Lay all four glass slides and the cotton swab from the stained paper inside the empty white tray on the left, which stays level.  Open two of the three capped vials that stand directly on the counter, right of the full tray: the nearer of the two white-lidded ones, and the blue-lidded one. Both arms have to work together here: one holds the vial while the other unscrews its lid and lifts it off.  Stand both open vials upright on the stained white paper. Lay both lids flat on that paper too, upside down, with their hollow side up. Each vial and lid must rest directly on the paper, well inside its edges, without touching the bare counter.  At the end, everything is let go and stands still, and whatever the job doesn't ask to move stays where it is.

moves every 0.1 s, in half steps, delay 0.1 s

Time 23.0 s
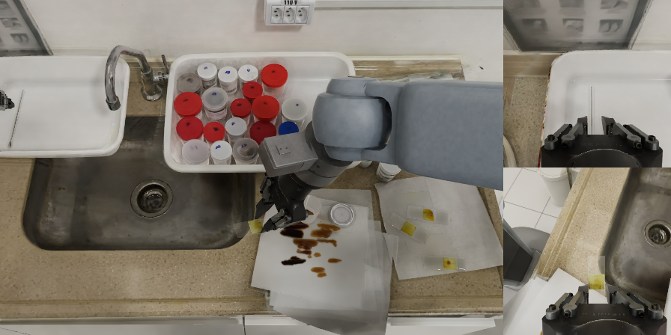C564 R502683311466593487464500593024e595568282 L375695379500589546600500501022e395572275

L496496496
hold
hold
hold
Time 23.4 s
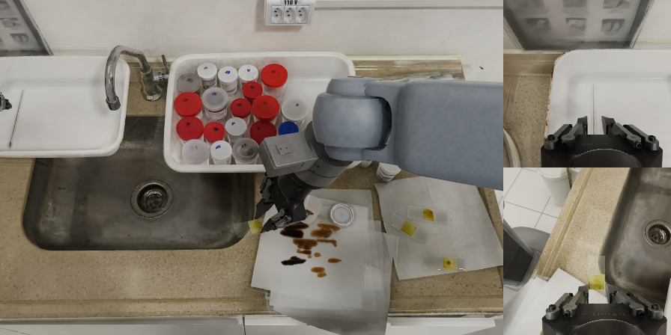C564 R502683311466593487464500593024e595568282 L374694379499589546600500501022e396570274

hold
L508468475502506498500
L516436447504512498500
L523430440504514498500
L533448440504514496500
L540468447504512496500
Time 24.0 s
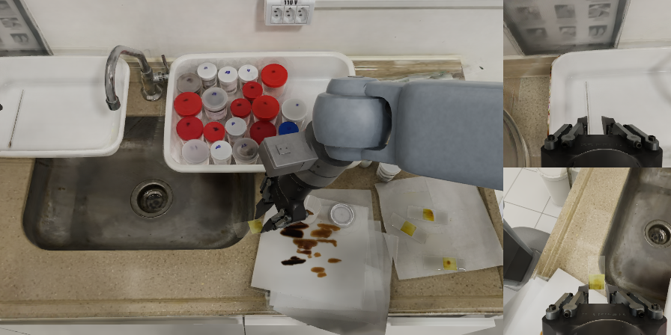C564 R502683311466593487464500593024e595568282 L378683370503587548600500493022e395561265

L544478451502510498500
L550490458502510498500
L549494462502510498500
L551498462502510498500
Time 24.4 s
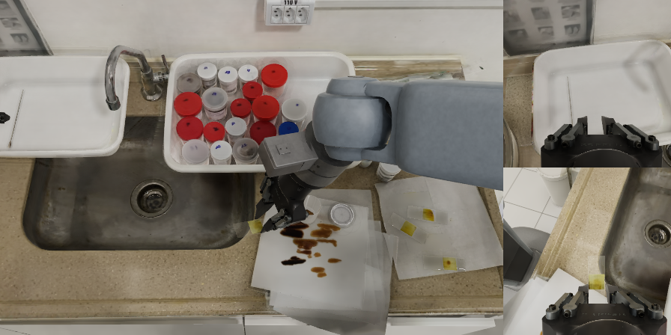C564 R502683311466593487464500593024e595568282 L386678361508586550599499485022e394555255

L551498462502510498500e487490463
L551498462502510498500e487492463
L551496464504510498500
L551496464504512498500
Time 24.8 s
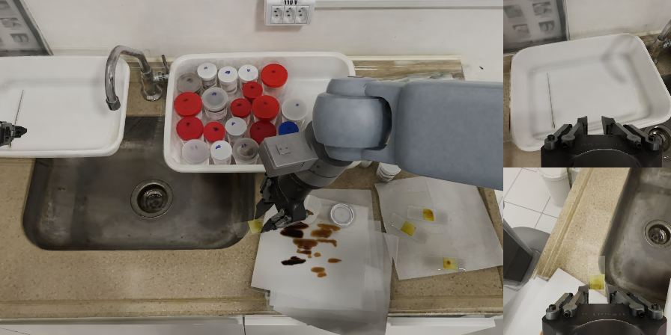C564 R502683311466593487464500593024e595568282 L397677354513584552597499477022e393552248

L551498462502510498500
L551498462502510498500
L551498462502510498500
L549496464502510500500
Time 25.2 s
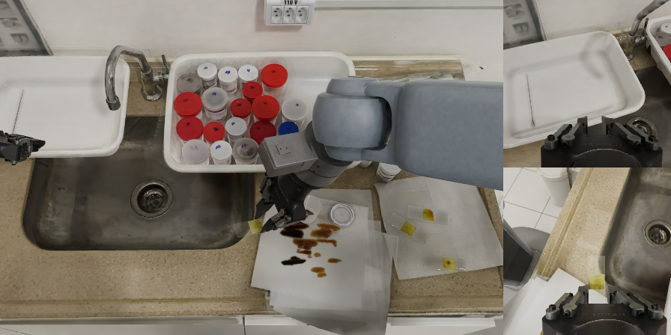C564 R502683311466593487464500593024e595568282 L406676347517583553596499471022e393550243

L551496464502510500500e492496469
L551496464504510500500e490498469
L553496464504510498500
L553496464502512498521
